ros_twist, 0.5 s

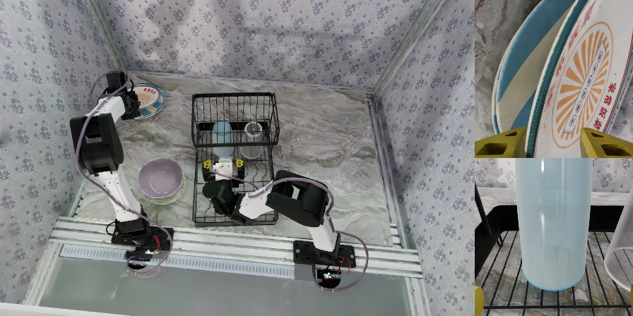R 262 58 96, 98 13 -17, 13 -99 1, 89. L 481 444 88, 58 16 -80, 77 21 60, 29. Camera -195 -22 947, 49 3 -87, 9 -100 1

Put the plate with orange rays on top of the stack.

right_twist: {linear: {x: 0.000, y: 0.000, z: 0.000}, angular: {x: 0.00, y: 0.00, z: 0.00}}
right_gripper: {position: 0.090}
left_twist: {linear: {x: -0.030, y: -0.008, z: -0.004}, angular: {x: -0.01, y: 0.02, z: 0.00}}
left_gripper: {position: 0.030}
